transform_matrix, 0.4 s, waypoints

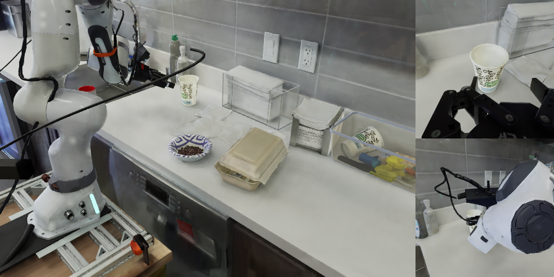R 566 232 119, 83 -37 -42, -41 -91 0, 89. Camera -344 -898 688, 61 61 -50, 71 -71 0
matrix: 0.385 -0.408 0.828 0.566 -0.177 -0.913 -0.368 0.232 0.906 -0.005 -0.423 0.119; gripper: 0.089

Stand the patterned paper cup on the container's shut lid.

matrix: 0.389 -0.376 0.841 0.576 -0.155 -0.927 -0.343 0.251 0.908 0.003 -0.419 0.113
